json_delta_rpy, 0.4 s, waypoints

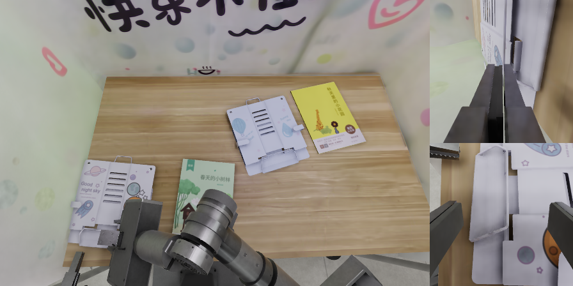R 312 160 89, 8 63 -77, 99 -13 -1, 49. L 262 259 43, 95 -6 -29, -29 2 -96, 0. Camera 331 -49 640, 35 -5 -94, -4 -100 4

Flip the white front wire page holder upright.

{"right": {"position": {"x": 6.2, "y": 29.0, "z": -29.0}, "rotation": {"roll": 0.2, "pitch": -0.1, "yaw": 0.4}, "grip": 0.44}, "left": {"position": {"x": 1.2, "y": 0.1, "z": -0.6}, "rotation": {"roll": -0.2, "pitch": 0.0, "yaw": 0.0}}}
